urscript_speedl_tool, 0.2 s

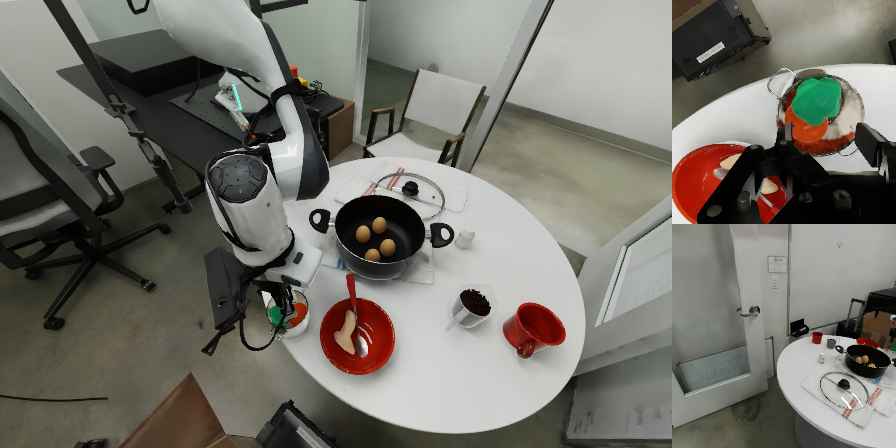R -103 527 245, 1 100 1, -42 0 91, 56. Camera 631, 1 75 66, 100 -1 0

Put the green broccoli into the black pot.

speedl(in_tool([-0.005, 0.004, 0.020, 0.00, 0.01, -0.45]), a=5)
rq_move(87)
